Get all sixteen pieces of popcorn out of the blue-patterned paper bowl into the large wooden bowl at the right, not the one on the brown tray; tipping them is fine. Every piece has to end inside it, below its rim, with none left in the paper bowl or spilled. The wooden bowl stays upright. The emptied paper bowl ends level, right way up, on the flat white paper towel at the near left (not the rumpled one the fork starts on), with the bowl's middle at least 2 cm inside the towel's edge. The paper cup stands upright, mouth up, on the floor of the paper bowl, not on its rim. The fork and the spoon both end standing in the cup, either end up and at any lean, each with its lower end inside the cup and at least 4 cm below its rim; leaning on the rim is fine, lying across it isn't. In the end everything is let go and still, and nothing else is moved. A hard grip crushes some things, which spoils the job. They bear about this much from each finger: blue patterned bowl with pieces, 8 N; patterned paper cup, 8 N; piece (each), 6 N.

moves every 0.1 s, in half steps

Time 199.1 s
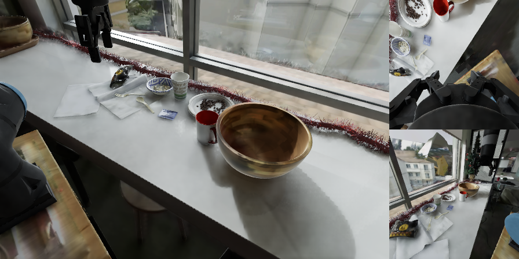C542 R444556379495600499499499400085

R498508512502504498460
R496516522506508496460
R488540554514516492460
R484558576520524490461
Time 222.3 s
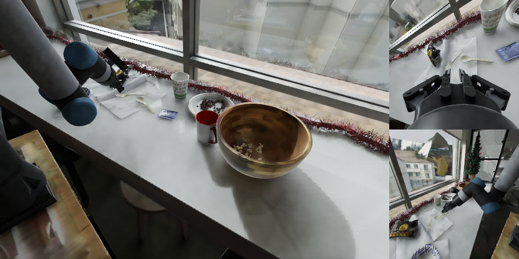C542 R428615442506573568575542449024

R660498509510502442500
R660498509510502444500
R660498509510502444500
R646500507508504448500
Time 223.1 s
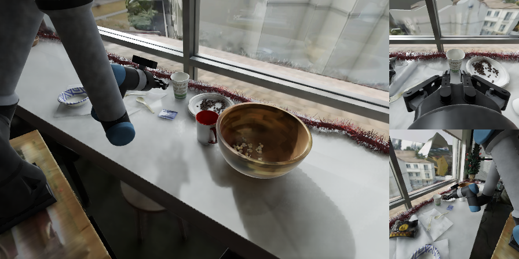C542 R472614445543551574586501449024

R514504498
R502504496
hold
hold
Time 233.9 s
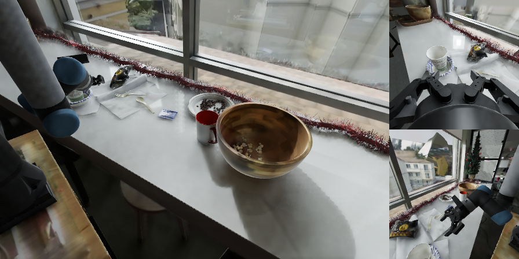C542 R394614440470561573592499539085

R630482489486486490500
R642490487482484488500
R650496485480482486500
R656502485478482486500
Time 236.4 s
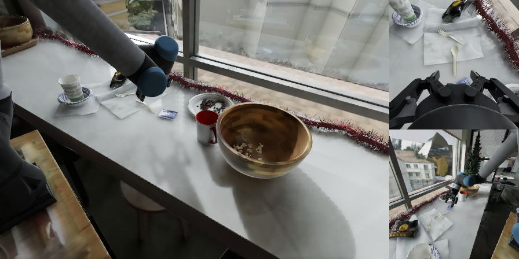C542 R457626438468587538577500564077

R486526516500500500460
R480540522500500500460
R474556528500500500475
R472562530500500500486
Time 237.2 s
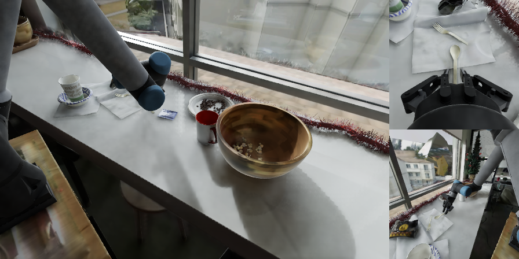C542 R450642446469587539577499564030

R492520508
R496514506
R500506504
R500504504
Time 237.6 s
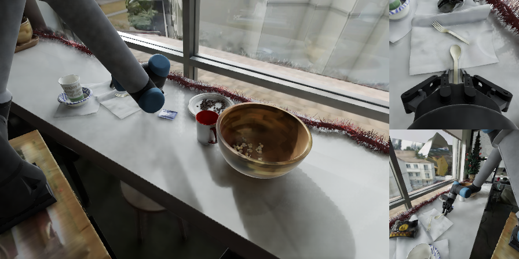C542 R449644447469587538577499564030

hold
hold
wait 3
R500500500500500500470
R500498500500500500470
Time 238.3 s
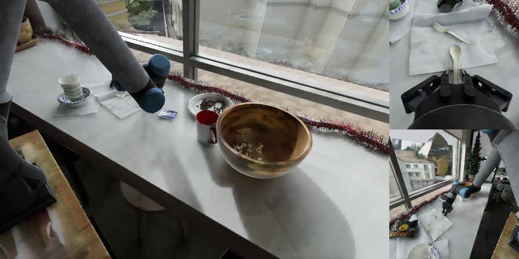C542 R449644447469587538577500564023

R500498500500500500470
R500500500500500500484
R500500500500500500490
R500500498500500500490
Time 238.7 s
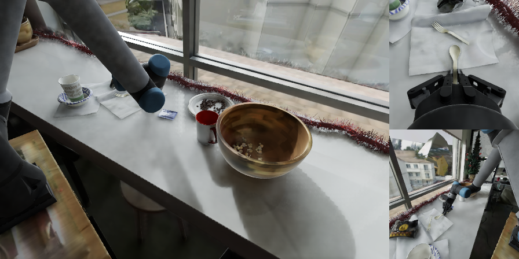C542 R449644447468587538577500564010

R498498496500500500490
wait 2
R500490496
R500482496
R500460496
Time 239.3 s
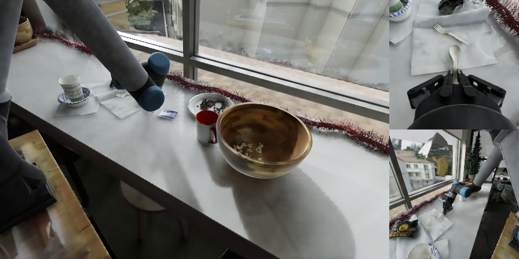C542 R449642447468587538577500564010

R500442496500498498490
R484418498504484488490
R468406500508472478490
R436394506516450462490
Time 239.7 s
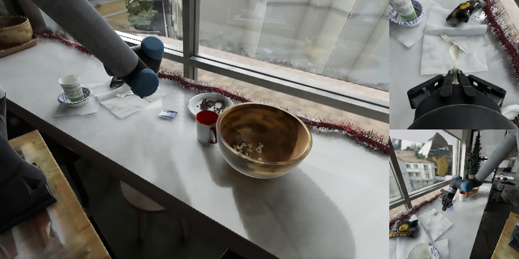C542 R445627447472588538568491572010

R418390510520438450490
R398390513524426440490
R396392513524424438490
R392404515526420438490
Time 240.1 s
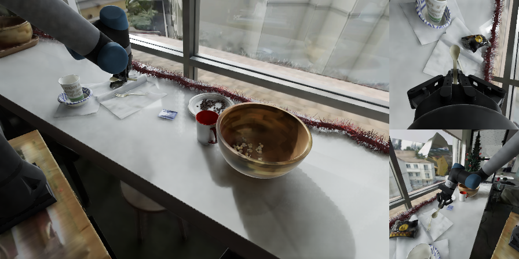C542 R428608450486590542521461590010

R392414515526420438490
R388434515526420436490
R386444515526420436490
R386454515526418436490
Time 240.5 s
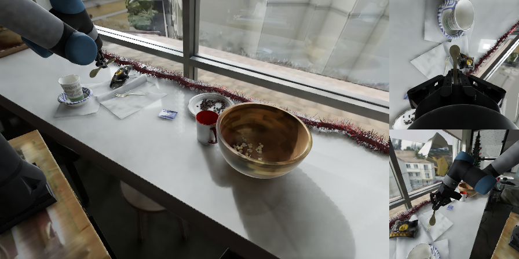C542 R408596453497585553459451577010

R386454515524418436490
R384456515524420436490
R384458517526422436490
R384470515524426440490
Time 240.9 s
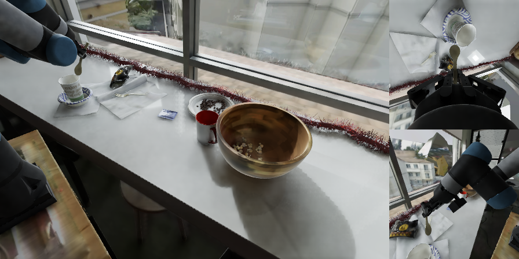C542 R387588456499575566412468536010

R384480515524430444490
R394494511518440452490
R406502512516450460490
R434506506510466472490
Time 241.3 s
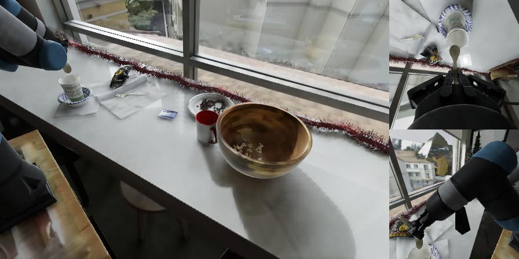C542 R368586459494568574400494498010

R456506504506478482490
R482504500502490492490
R492504500
hold
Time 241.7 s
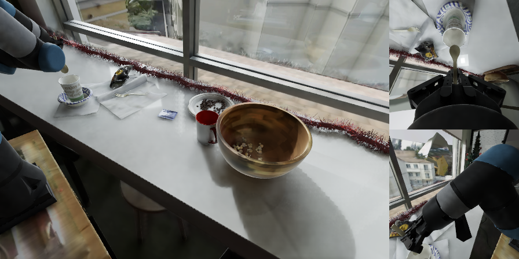C542 R364587459493566574400499491010

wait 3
R502508498
R500516498
R500540498
R500558500
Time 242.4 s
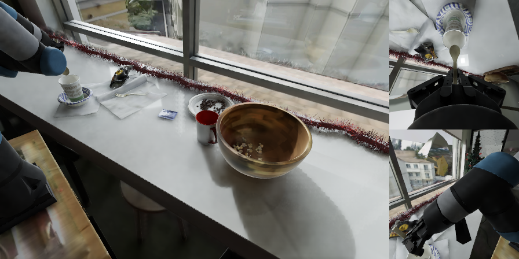C542 R364591459493566575400500491010

R502580500
R502588498
R502588498
R500584498
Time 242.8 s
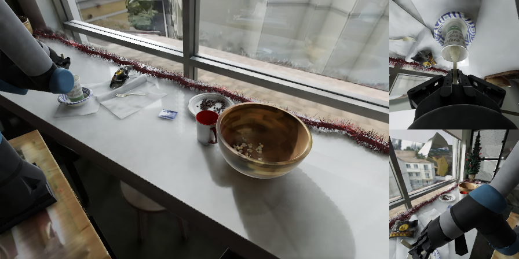C542 R364606459493566575400500491010

R502570500
R502560498
R502542498
R500534498
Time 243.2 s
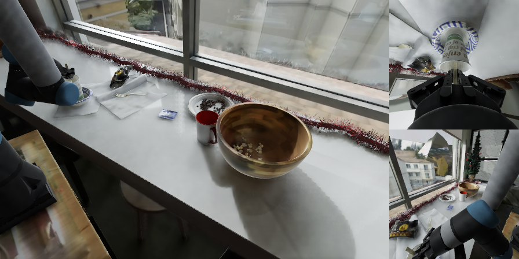C542 R364616459493566574400500491010

R500522500
R502514500
R502504500
hold
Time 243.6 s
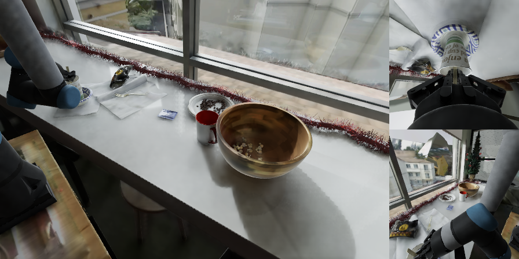C542 R364618459493567574400500491010

hold
hold
R500500500500500500520
R500500500500500500520
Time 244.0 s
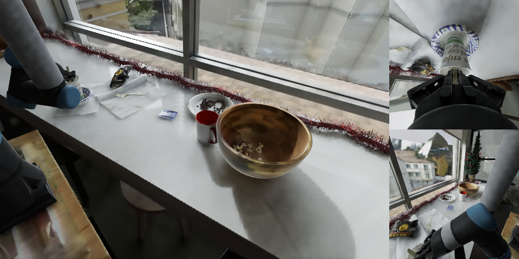C542 R364618459493567574400500491014

R500500500500500500520
R500500500500500500512
R500496496
R500492494
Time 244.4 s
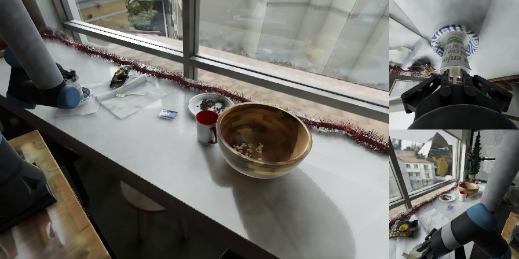C542 R364618459493567574400500491030

R502480486
R502472480
R508454468498502502500
R514446464496504502500
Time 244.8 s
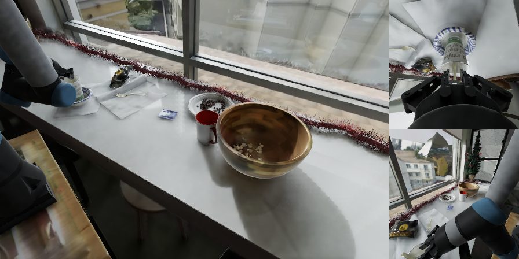C542 R365614456493567574400499491030

R544444474486516510500
R568452488478526518500
R608466513466540530500
R628476529458548536500
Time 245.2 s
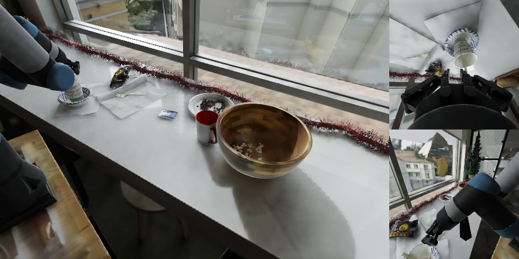C542 R375605452496575566401489506030

R646490543450556542500
R644494543448560542500
R646506543446562544500
R644514543444564546500
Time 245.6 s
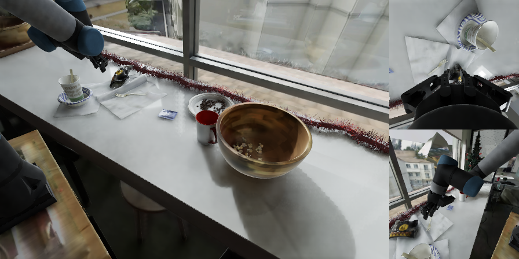C542 R405605461491593535420472553030

R644524543442566548500
R642528543440568550500
R640530541440568550500
R638532541440568550500
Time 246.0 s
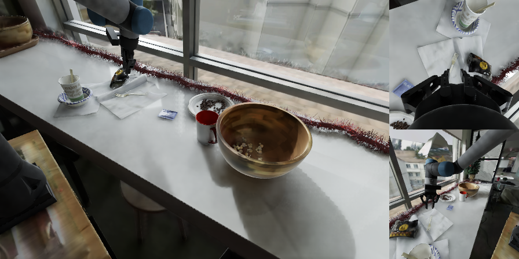C542 R427610468473596510453478586030

R610540535450558542500
R584548528458548534500
R536556516474528520500
R508558508484516512500
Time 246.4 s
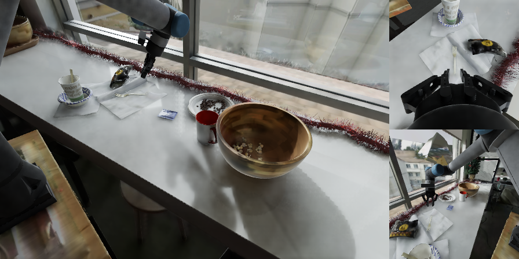C542 R444619473452588495487498599030

R486548500496504504500
R484534500
R488516500
R492508500
